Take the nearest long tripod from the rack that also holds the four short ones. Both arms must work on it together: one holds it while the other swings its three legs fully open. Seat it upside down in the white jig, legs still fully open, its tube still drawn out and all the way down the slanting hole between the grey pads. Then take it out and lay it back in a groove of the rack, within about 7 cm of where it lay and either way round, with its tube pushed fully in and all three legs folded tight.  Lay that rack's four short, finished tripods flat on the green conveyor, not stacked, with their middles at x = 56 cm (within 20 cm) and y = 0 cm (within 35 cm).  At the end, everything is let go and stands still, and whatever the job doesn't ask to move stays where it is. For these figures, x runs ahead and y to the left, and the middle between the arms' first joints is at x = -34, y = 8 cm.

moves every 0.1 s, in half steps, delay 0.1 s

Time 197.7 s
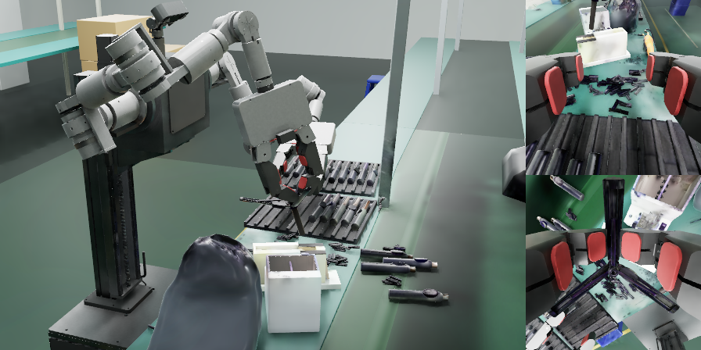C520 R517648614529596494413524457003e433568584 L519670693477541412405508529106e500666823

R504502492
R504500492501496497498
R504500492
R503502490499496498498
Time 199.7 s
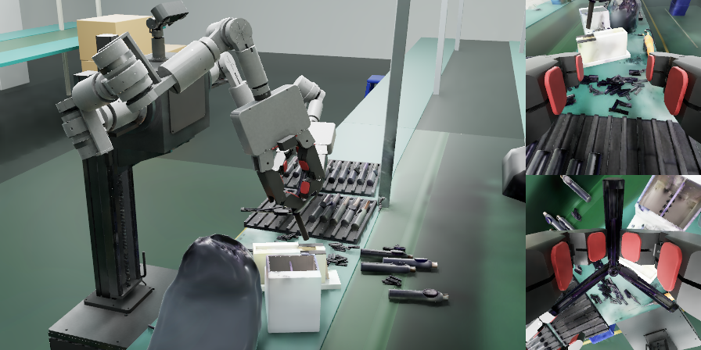C520 R519649609534594499420528447003e428572576 L519670693477541412405508529106e500666823

hold
hold
R500504500501498502498
R503508501503498503498
R503508501505498502498
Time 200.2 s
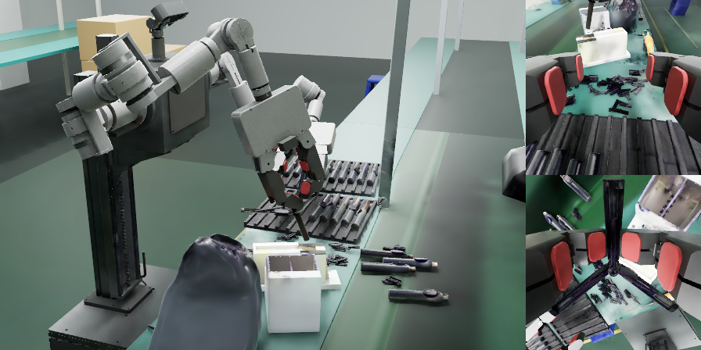C520 R519650608533594500420528447003e428572576 L519670693477541412405508529106e500666823

R501506504
R502506506
R503506503
R503506501
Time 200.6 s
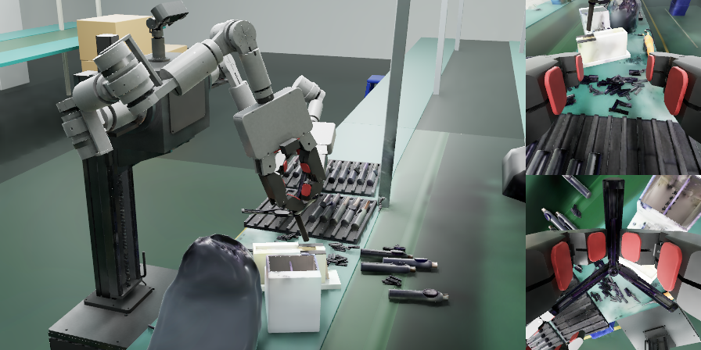C520 R519651609532595502420529447003e428573576 L519670693477541412405508529106e500666823

R501504502
R503504501
R503504501
R503504501
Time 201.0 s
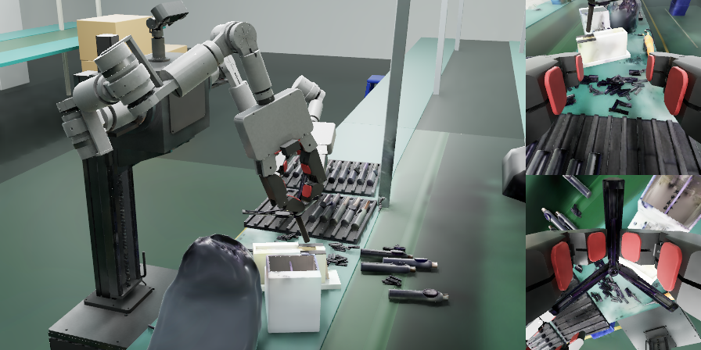C520 R520652610532595503420529447003e429574576 L519670693477541412405508529106e500666823

hold
R500504500
R500504500
R502504499
